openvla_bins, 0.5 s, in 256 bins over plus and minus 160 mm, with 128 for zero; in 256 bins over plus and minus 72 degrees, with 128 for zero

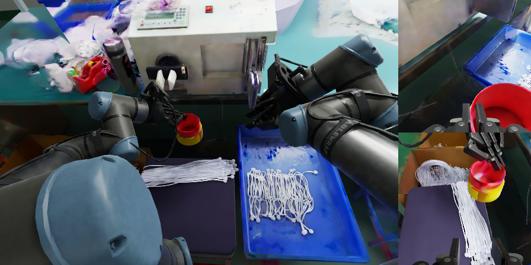R 151 -37 656, -60 39 69, 16 -79 59, 39. L -61 -59 814, 67 3 74, 57 61 -54, 10. Camera 700, -9 -61 -79

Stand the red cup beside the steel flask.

131 125 125 129 129 129 114 24 100 157 126 112 107 0
